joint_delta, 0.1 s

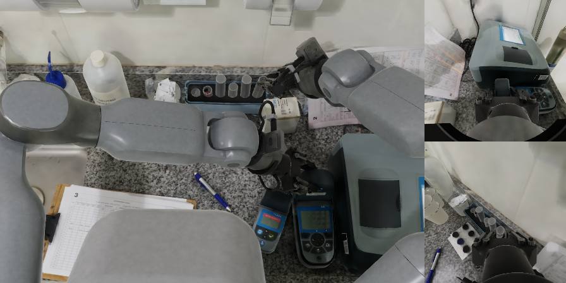R joints 67 47 -126 93 106 -17 -16, 606 -182 139, 42 43 -80, 70 -71 -1, 24. L joints 146 87 -96 -89 -90 24 5, 375 -297 107, 0 -71 -71, -100 -2 1, 41. Camera -6 -72 1183, 40 1 -92, 2 -100 0

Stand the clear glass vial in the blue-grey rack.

R492534508478514472495490 L504501503503503496498491
